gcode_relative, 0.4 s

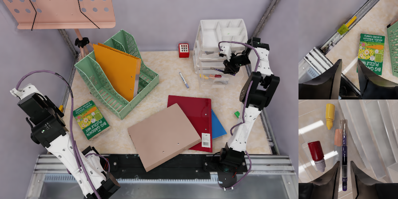R 498 -376 101, 35 54 -76, 91 -41 12, 22. L 139 440 288, 58 57 -58, 70 -71 0, 30. Camera -169 13 937, 50 4 -87, 1 -100 -4

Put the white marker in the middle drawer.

T1 G91 G1 X1.0 Y9.4 Z23.9 A-0.3 B-1.8 C-0.9 S23.0
T2 G91 G1 X0.0 Y0.0 Z0.0 A0.0 B0.0 C0.0 S29.5
